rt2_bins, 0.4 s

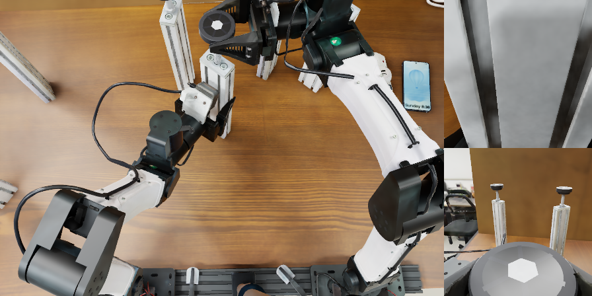R 391 47 400, -14 99 0, 99 14 -1, 57. L 391 41 176, 79 -58 -19, -59 -81 1, 61. Camera 28 32 911, 31 1 -95, -2 -100 -2

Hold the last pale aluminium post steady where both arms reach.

0 127 128 121 128 128 128 137 128 128 128 128 128 129 135
